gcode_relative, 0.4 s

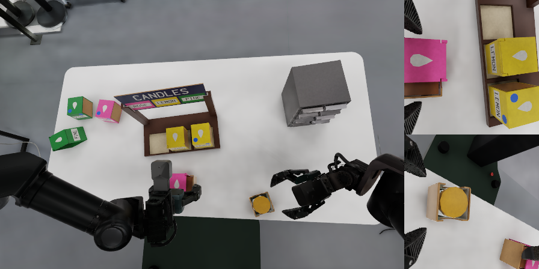R 298 -312 52, -26 59 -76, 92 40 0, 76. L 334 -6 53, 37 0 -93, 2 -100 0, 95. Camera 305 -201 861, 24 16 -96, 4 -99 -15

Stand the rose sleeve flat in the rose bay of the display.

T1 G91 G1 X0.0 Y0.0 Z0.0 A0.0 B0.0 C0.0 S76.2
T2 G91 G1 X0.6 Y-0.5 Z-1.2 A0.0 B0.0 C0.6 S88.7
